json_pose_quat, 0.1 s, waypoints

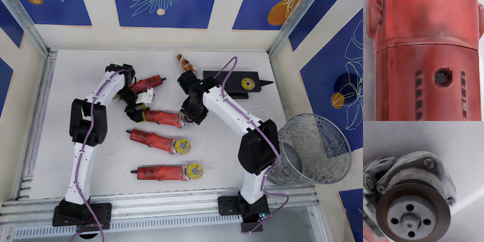R 348 -112 105, 5 3 -100, -65 -76 -5, 40. L 398 80 33, -34 -54 -77, -94 21 27, 65. Camera -18 23 925, 39 -10 -91, -6 -99 9
{"right": {"position": [0.348, -0.112, 0.105], "rotation": [0.022, -0.937, 0.348, -0.019], "gripper": 0.040}, "left": {"position": [0.398, 0.080, 0.033], "rotation": [0.327, 0.623, -0.704, 0.097], "gripper": 0.065}}

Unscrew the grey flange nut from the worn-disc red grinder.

{"right": {"position": [0.356, -0.109, 0.084], "rotation": [0.006, -0.937, 0.350, -0.004]}, "left": {"rotation": [0.329, 0.624, -0.703, 0.092], "gripper": 0.066}}
